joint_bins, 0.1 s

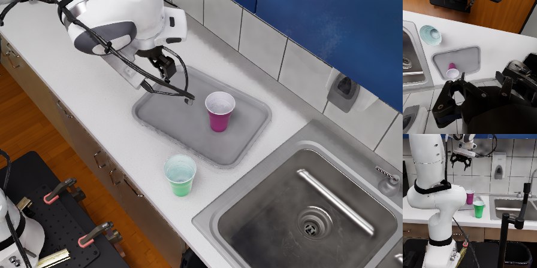R joints 6 -21 -15 -131 17 120 -25, 493 -18 364, 23 31 -92, -14 95 28, 87. Camera 104 -623 1063, 39 43 -81, 74 -68 0

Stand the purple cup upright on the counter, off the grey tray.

128 131 127 126 131 134 127 138
